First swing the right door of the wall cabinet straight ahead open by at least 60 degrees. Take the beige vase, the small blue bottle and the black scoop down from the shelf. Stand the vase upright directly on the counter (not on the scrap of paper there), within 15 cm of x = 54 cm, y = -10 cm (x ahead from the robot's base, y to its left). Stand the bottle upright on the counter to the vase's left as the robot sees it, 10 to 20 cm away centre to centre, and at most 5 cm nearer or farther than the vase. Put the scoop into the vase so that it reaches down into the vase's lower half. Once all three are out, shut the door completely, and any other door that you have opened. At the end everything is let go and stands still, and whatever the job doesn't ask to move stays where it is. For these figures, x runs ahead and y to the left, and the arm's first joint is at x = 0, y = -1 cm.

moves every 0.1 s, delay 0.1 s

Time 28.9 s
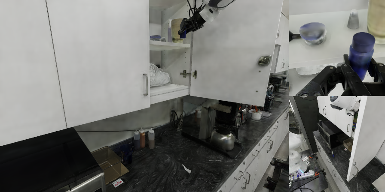C513 R552457461453540579586503550033e596416301

R495526468505483499490
R496526467505483499490
R498517473505488499490
R498516474505488499490
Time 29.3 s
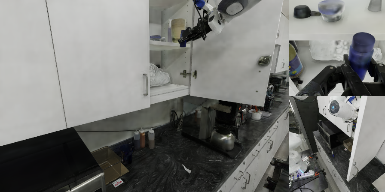C513 R550469453439540568576504565033e599415298

R497517473506487499490
R496522470506486499490
R498516476506489499490e501500489
R497517477506490500490e502500492
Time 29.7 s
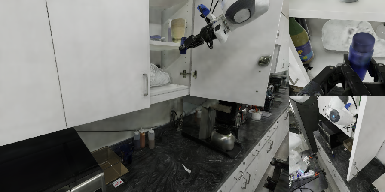C513 R549479445430541559566504575033e599415297

R493518477506490500490
R491523476506488501490
R493517482505491501490
R492519484505492502490
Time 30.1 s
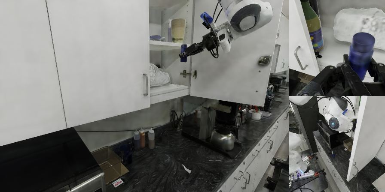C513 R547488437424541551557503582033e601414297

R490520485505493502490
R486525483506492502490
R488518488506494502490
R486520489505495502490
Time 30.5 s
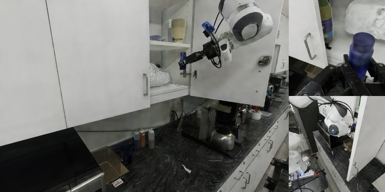C513 R544498431420541544550504587033e603414300

R484521490505496501490
R480526488505496501490
R484520492505498501490
R484522493505499501490
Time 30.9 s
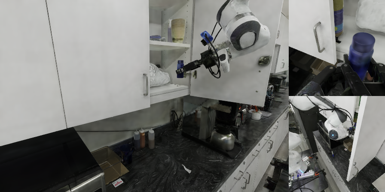C513 R539508425417540539545504589033e605414305

R484525495505500500490
R481529493505500500490
R484523496505500500490
R483525496505500500490
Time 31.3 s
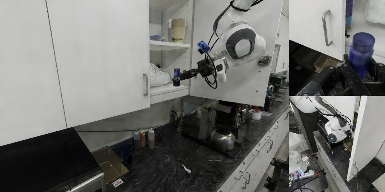C513 R534517421416539537542504591033e608414311

R483527497505501500490
R480531495504501500490
R483524498504501500490
R482525499504500500490
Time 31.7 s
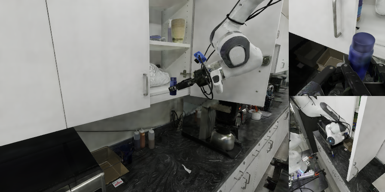C513 R529527416415539536541503591033e613415321

R481526501504500500490
R478530500504501500490e511519546
R482524503504501500490e506517538
R482527502504501499490
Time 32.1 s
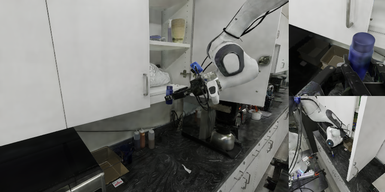C513 R523536411414538534538503592033e618419333

R481528502504501499490
R479531501504501499490
R483525504504501499490
R483528504503501499490
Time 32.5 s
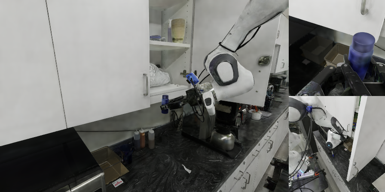C513 R518546406413537533537503593033e619424343

R483530505504501498490
R480534503504501498490
R483527505504502499490
R483529505504502499490
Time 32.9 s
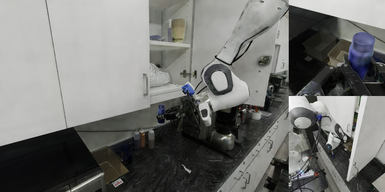C513 R513556402413538531535504594033e618432353

R483531507504502499490
R482535507505502500490
R485527509505502500490
R485530510504502500490e484528520
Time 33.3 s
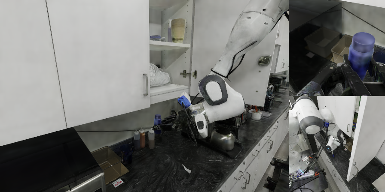C513 R509567399413539530534504594033e616440361

R486533511504503500490e482529519
R486537511505503500490
R487528511505503499490
R488531512505503499490
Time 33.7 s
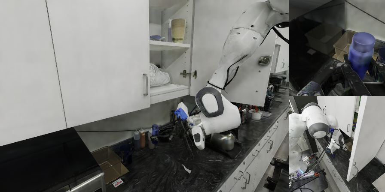C513 R506578396412538529533504594033e612449367

R490533514505504499490
R490538515505504500490
R492531516505504500490
R492534516505504500490
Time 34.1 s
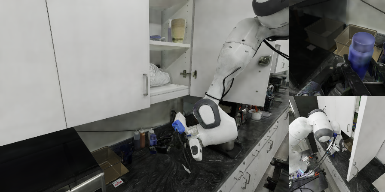C513 R503590394413539530534504594033e608458372

R493536518505504500490
R493540519505504499490
R494532519505504499490e485530506
R494533518505504499490
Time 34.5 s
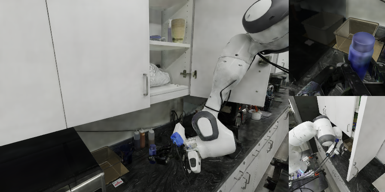C513 R503602394413539531536504593033e605469376

R494535519505504500490
R495539520505504500490
R495531520505503500490
R495534520506503500490
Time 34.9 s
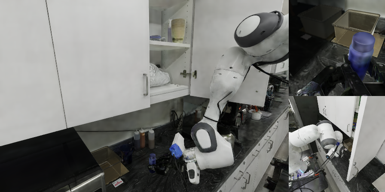C513 R503614393414539533537505593033e602479377

R495535520506503500490
R495539520506503500490
R494531519505502500490
R493533518505502500490e485533495
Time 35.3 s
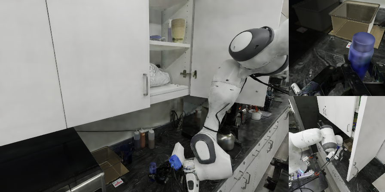C513 R503626393415540535540504592033e599490378

R493535519505502500490e483534493
R493539520505502501490
R493530520505502501490
R493531520504502502490
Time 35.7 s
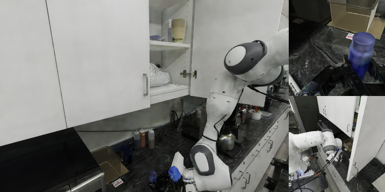C513 R503638393416540536540502592033e596500376

R493529520503502502490
R493528521503502502490e480527486
R493524521503502502490e478523485
R491518520503501501490
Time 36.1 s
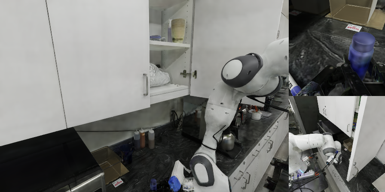C513 R504649393416540537541502591033e593510374

R490513520503502501490
R490508522503503501490
R493505524503503502490
R494504524503504501490e485506490
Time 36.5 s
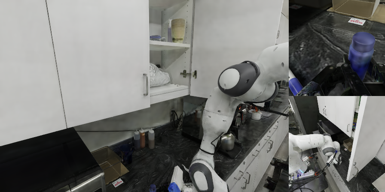C513 R503656392415540535539502592033e588515371

R495503523502503501490e484505490
R493502522502503501490
R491501521502503502490
R492499521503503501490
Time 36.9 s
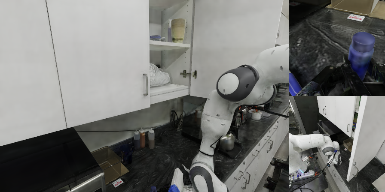C513 R503659393415539536539502592033e586518369

R495499520502503501490e492502494
R497499520502504500490
R497499519502504500490
R497499519502504500490
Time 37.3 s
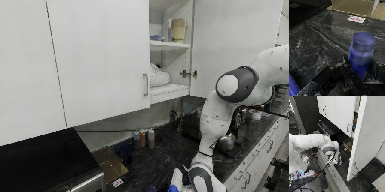C513 R502659393415538536539502592033e585518368

R497499519502503500490
R497499519502503500490
R498499517501503500490
R498499512
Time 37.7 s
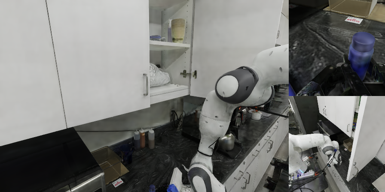C513 R502659396415537538541501591033e584519367

R499499506
R499499502
hold
hold
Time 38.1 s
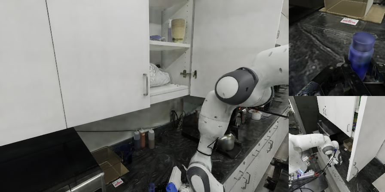C513 R501659398416537539542500591033e583519367

hold
R500501499
R500503499
R500503499
R500503499
R500503499500500499528
R500503499500500499528
R500503499500500499528
R499501499500500500519
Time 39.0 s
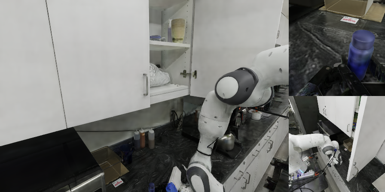C513 R502659398416538539542500591046e583519367

R498499500501500501509
R498497500
R499497500
R499497500
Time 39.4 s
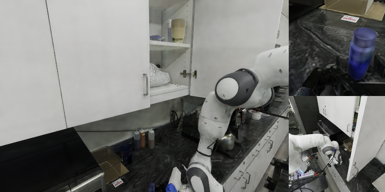C513 R501660398416538539542500591061e583520367

R500497500
R500497500
R500497500
R500498500
R508489497500500498500
R517480493499500496500
R519457492498500494500
R519435494498500493500e504419520
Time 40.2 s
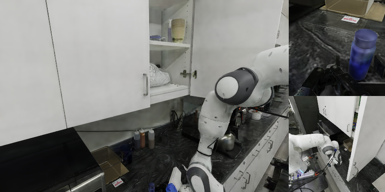C513 R502659397416539539542500591061e583517367

R516416496497499493500e506402519
R513430495497499494500
R514427492497498493500
R517425492497499492500
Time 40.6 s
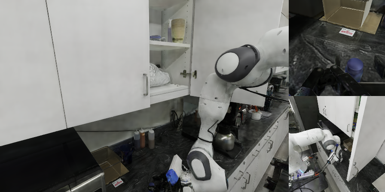C513 R503642398418542539543500590061e584499371

R519419493497500492500
R522412498497501492528
R521432498498501494528
R523431500498501494525e525426489
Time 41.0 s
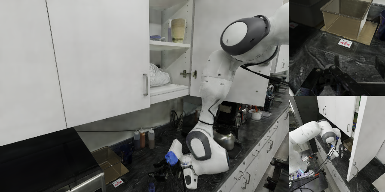C513 R504622399420546538543501590069e587479372

R527431504498502495515e527428485
R529425509497504495505
R532418516497505496500
R527436510497504497500
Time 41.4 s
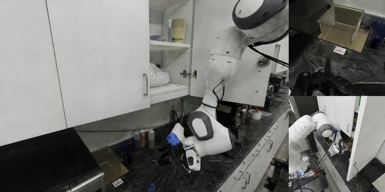C513 R508604403422549540545500589089e592461368

R528435510497504497500
R529434510497504497500
R530428514497505497500
R532420518497506497500
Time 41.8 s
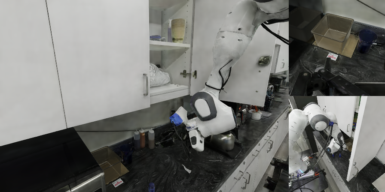C513 R514586409425550542549500587089e598446361

R534416519498506497500
R534415517498506497500
R534416516498505497500e518446434
R534418515498505498500
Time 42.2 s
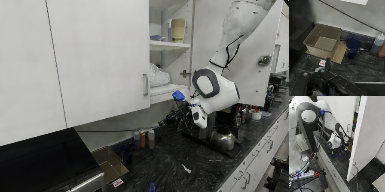C513 R520564417428552547554500584089e604431349

R534418516498505498500
R535419516498506497500
R535420517498507497500
R535421517498507497500
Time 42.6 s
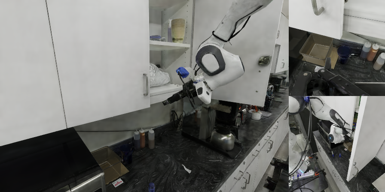C513 R527541425431553549558500581089e607421334

R534422518498507497500
R534424518498507497500
R533424519498508497500
R534425520499510498500
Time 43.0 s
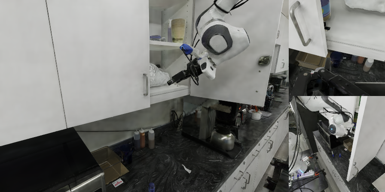C513 R534518432434555552562501579089e610415319

R534425522500511499500
R535426525501514500500
R536427528502516500500
R537427531503520501500
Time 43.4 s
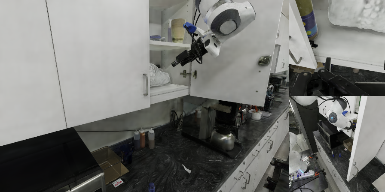C513 R541497439440555558569500572089e611413308

R537428533504523502500
R536432533506525503500
R535436533507527504500
R533441532507528505500
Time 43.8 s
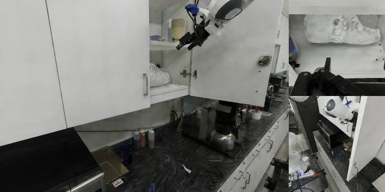C513 R551476448453552572583498556089e611412303

R530448530507526505500
R524462523506520505500
R523464528506521504500
R523462535507523504500
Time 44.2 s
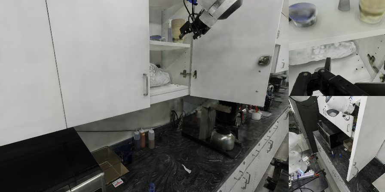C513 R558463456469545584594498535089e607413302

R515469543506521503500e436519506
R509479547505518502500e434522515
R503491548503515501500e436524522
R500500546501512500500e442525526
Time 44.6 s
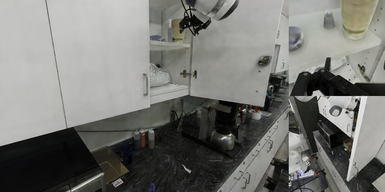C513 R560454464480539590598500522089e598415303

R499505541500509499500e450524524
R499505533499507499500
R499503525499506500500
R497500520500505500500
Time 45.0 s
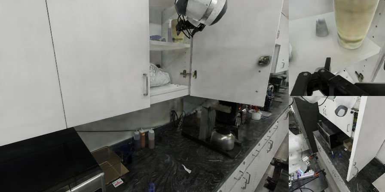C513 R560456474486539591599500515089e587420309

R498499517501504500500
R499500517501504500500
R500500516500504500500e470519507
R500500517500504500500e468521507
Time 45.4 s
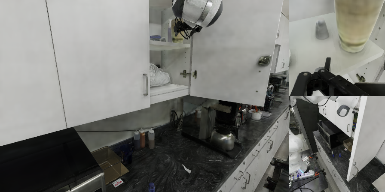C513 R558456477487540591599501514089e583422312

R500498515501503498500
R500498512502502497500
R502499510501501497500
R503499509501501497500e486510504
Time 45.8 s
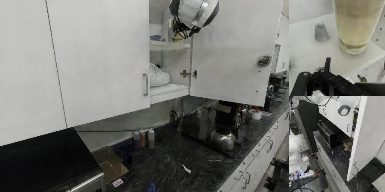C513 R557457479488540591599502512089e578425312

R504498508e488509504
R504497508
R503498507
R502499505
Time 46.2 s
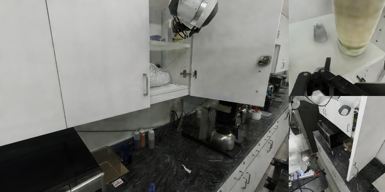C513 R558456480489540591599501511089e577426313

R501500502
R500500501
hold
hold
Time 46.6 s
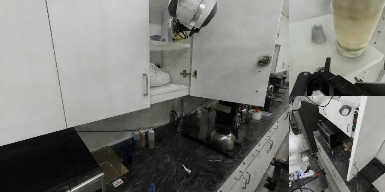C513 R558456481491539592599499511089e575428313

hold
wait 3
R498501510
R497502521
R496504533
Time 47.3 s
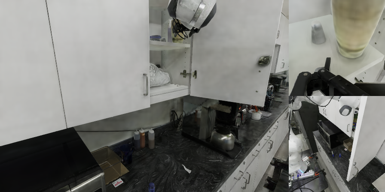C513 R558457482490539591599499511089e574429315

R496504540
R496504540e481527534
R495504537e478530530
R493503533
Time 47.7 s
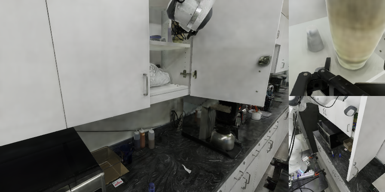C513 R558458492489541591599502512089e574432323

R491503531
R492502526
R494499521
R496497515
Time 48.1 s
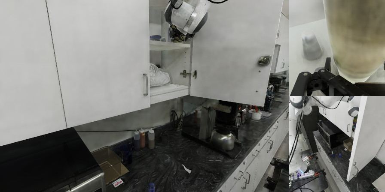C513 R557460499489541591599500512089e570438330

R496495511e490515508
R496495507e490513505
R497495505
R499494503
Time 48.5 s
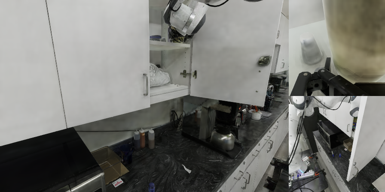C513 R556461502489541591599500512089e569441333

R500494501
R501494500502502500460
R501495499501501500460
R500496499501501500460
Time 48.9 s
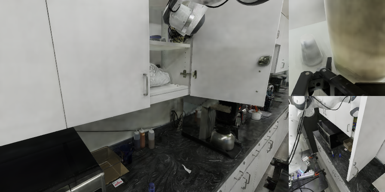C513 R556460503489540591599500512080e568442333

R500496499501501500460
R500496499501501500460
R500496499501501500460
R500496499
